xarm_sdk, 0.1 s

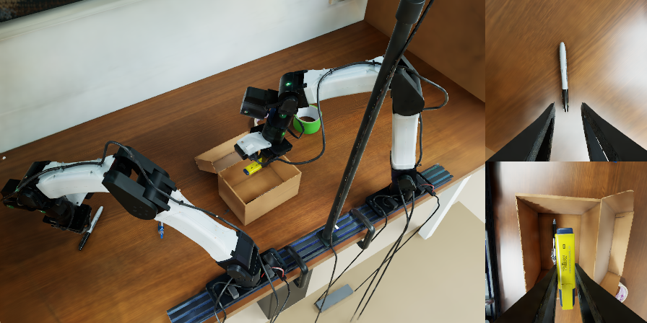R 228 69 141, 5 25 -97, 99 9 7, 23. L 328 554 69, 16 -19 -97, -70 -71 2, 35. Camera -395 496 1045, 55 -32 -77, -50 -86 0
right.set_servo_cartesian([227.7, 68.6, 140.8, 175.6, -14.3, 96.4])
right.set_gripper_position(212)
left.set_servo_cartesian([328.5, 553.5, 69.2, 178.8, -14.4, -44.1])
left.set_gripper_position(323)

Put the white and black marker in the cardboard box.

right.set_servo_cartesian([226.6, 68.5, 129.8, 175.7, -14.2, 96.0])
right.set_gripper_position(0)
left.set_servo_cartesian([331.8, 551.4, 63.8, 178.6, -14.4, -44.0])
